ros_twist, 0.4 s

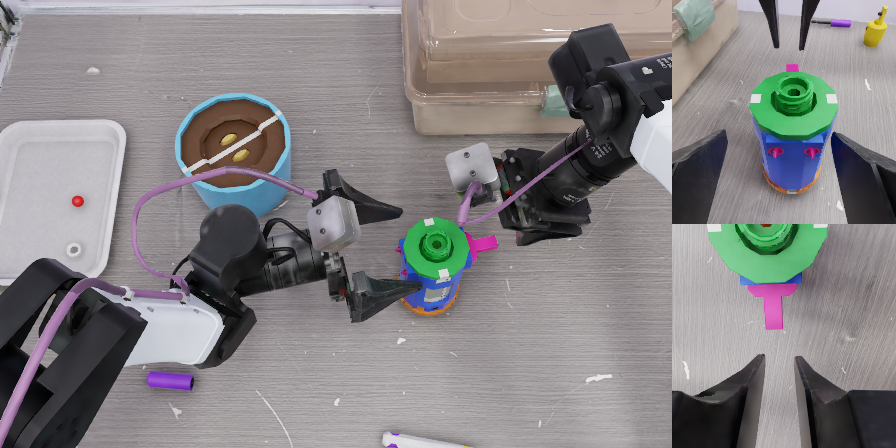R 334 -158 139, -9 50 -86, 98 19 1, 25. L 313 -29 126, 23 -97 0, -97 -23 -2, 85. Camera 0 8 856, 42 4 -90, 2 -100 -4

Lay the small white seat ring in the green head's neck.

right_twist: {linear: {x: -0.063, y: -0.186, z: -0.032}, angular: {x: 0.01, y: -0.04, z: -0.56}}
right_gripper: {position: 0.052}
left_twist: {linear: {x: -0.043, y: 0.256, z: -0.035}, angular: {x: 0.42, y: 0.12, z: 0.53}}
left_gripper: {position: 0.066}
